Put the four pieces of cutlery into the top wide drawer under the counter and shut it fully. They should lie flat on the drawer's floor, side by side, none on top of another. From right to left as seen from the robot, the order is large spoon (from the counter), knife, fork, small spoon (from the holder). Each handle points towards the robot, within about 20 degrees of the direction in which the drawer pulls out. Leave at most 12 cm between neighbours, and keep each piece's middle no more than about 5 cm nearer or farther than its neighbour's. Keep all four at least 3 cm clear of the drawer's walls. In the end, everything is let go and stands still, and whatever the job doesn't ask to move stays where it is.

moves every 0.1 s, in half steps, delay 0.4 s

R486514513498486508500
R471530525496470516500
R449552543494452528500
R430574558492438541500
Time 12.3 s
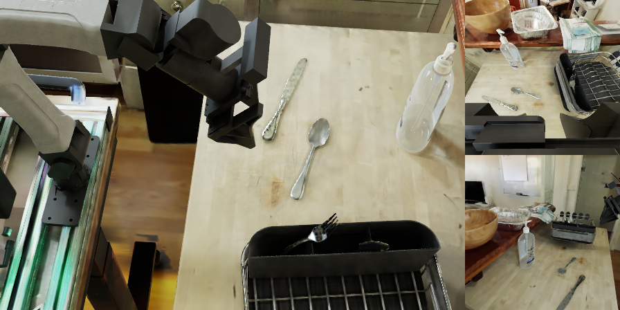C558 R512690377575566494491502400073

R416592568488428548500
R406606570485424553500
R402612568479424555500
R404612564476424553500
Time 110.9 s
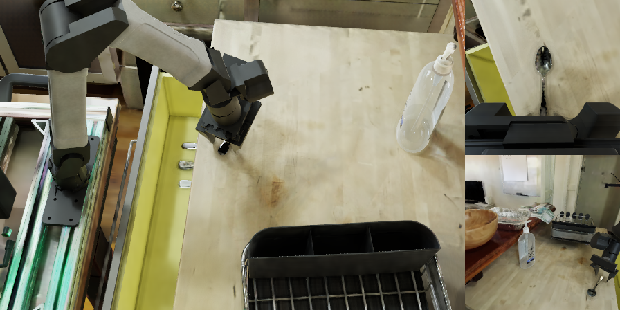C558 R499753410514594531590501457049

R496506495
R495506497
R495506497
R495506497
R496506495498500504460
R496506495498500504460
R496506495498500504461
R495506497498500504482
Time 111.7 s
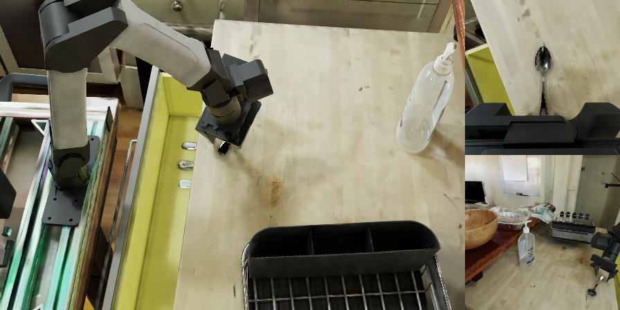C558 R499753410514594531590501456049

R495506497498500504484
R495506497498500504485
R495506497498500504485
R486486492497500505490
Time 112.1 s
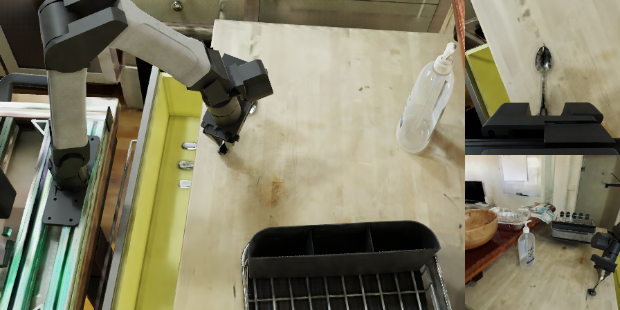C558 R499753410514594531590501456016

R478466490497500510490
R475440496495498509490
R477414501498494504490
R464420533500482496490
R447436565504472488490
R418462585505462491490
R395484584502462496490
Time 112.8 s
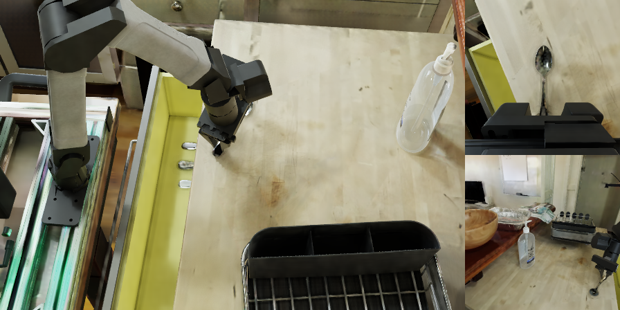C558 R495751408509596528590505456015

R403490575501466498490
R417488569505470496490
R445482556507478495490
R462480545508484493490
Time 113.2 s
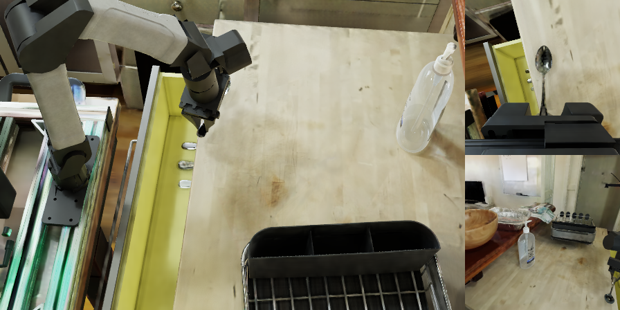C558 R485745417506596528596502471015

R486478534508492493490
R499478522510498494490
R507478517510500494490
R508478515510500494490
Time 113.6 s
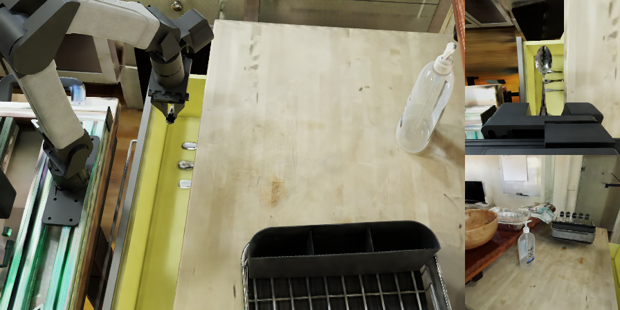C558 R470747426499597525599504490015

R508478515510500494490
R508478515510500494490
R508482515510500494490
R504488514508500498490
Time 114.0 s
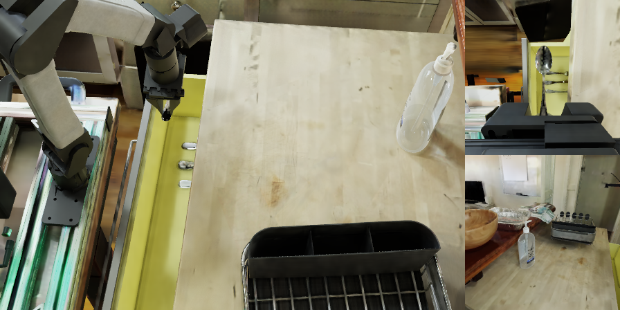C558 R468747427499597525600503492015

R501494510
R501496507
R499498506
R502498505
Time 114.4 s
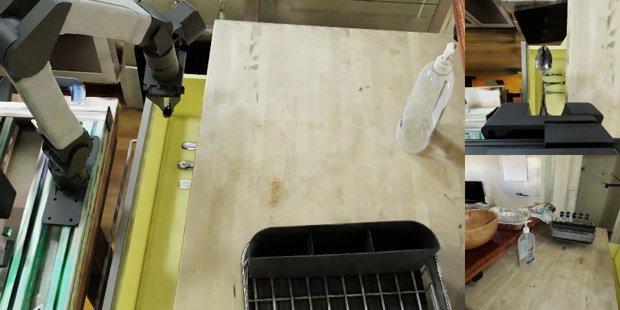C558 R469745428501596527600501492015

R503498504
R503498504
R503498504
R504498502
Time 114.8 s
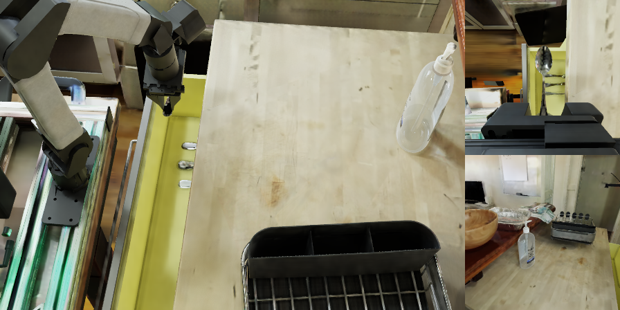C558 R469745429501596529600501492015

R504498502
hold
hold
hold
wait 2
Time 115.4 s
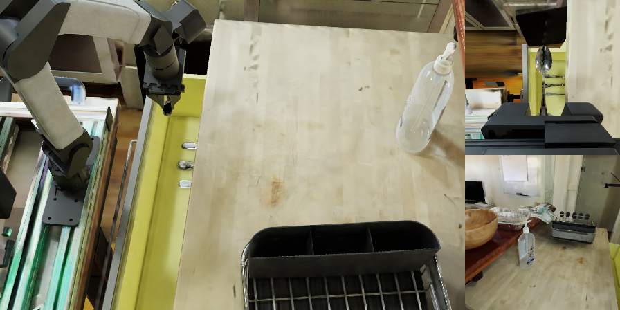C558 R469744429501596529600501492015

R510524507500500496490
R519548515500500491490
R519588510496502491490
R510620499489502494490
R504628488481504492490
R510618490478506486490
R522604498478506474490
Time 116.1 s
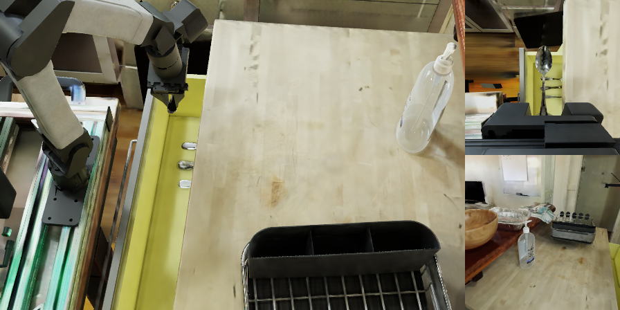C558 R472747432504595531600499492015

R527598501476508469490
R535596494476516464490
R542592486476522464490
R551584482478530461490
